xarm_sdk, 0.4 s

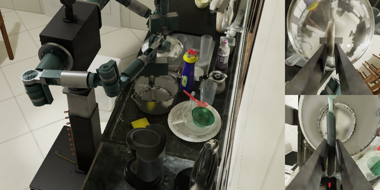R 457 -19 170, -3 8 -100, 95 30 0, 13. L 435 296 206, 0 0 -100, -88 -47 0, 13. Base. Head 0 52. Camera 823 -1440 1510, -20 69 -70, 96 28 0
right.set_servo_cartesian([457.5, -19.3, 170.2, -179.9, -5.0, 107.6])
right.set_gripper_position(137)
left.set_servo_cartesian([434.7, 296.3, 206.0, 179.8, -0.1, -61.7])
left.set_gripper_position(135)
base.move(0.0, 0.0, 0.0)
head.move(0.0, 52.0)

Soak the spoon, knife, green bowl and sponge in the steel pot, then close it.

right.set_servo_cartesian([457.5, -19.2, 145.9, -179.8, -5.0, 107.8])
right.set_gripper_position(0)
left.set_servo_cartesian([434.7, 296.2, 206.0, 179.8, -0.2, -61.7])
left.set_gripper_position(0)
base.move(-0.1, 0.0, 0.0)
head.move(0.0, 51.9)
